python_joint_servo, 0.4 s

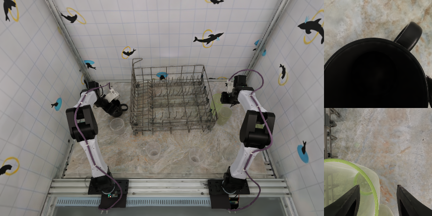R joints -9 111 88 -38 -9 -4, 477 -356 124, 49 7 -87, -2 -100 -9, 41. L joints 12 123 94 -48 25 56, 463 339 72, 31 -36 -88, -72 -70 3, 96. Camera -171 15 971, 57 2 -82, 0 -100 -2
right.servo_j([-0.153, 1.938, 1.532, -0.668, -0.151, -0.073])
right.gripper.move(0.041)
left.servo_j([0.205, 2.139, 1.646, -0.842, 0.430, 0.970])
left.gripper.move(0.096)

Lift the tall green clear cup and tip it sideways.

right.servo_j([-0.153, 1.939, 1.532, -0.668, -0.147, -0.073])
right.gripper.move(0.040)
left.servo_j([0.204, 2.139, 1.649, -0.809, 0.431, 0.949])
